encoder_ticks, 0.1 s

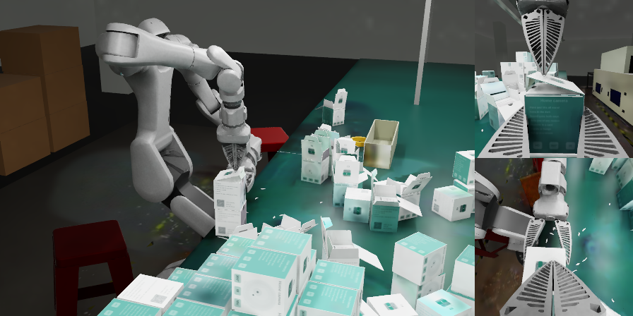R joints 49 -67 -138 -135 45 -38 52, 353 -135 236, -6 30 -95, 98 20 0, 0. L joints 85 44 41 -102 -30 -15 -44, 333 -122 155, 10 -99 -7, -99 -10 0, 100. Camera 909 -1670 861, -32 88 -34, 94 34 0
2606,1291,481,509,2562,1620,2644,0,3019,2545,2510,887,1712,1883,1551,100

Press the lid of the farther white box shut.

2598,1294,480,512,2559,1624,2637,0,3019,2545,2510,887,1712,1883,1551,97
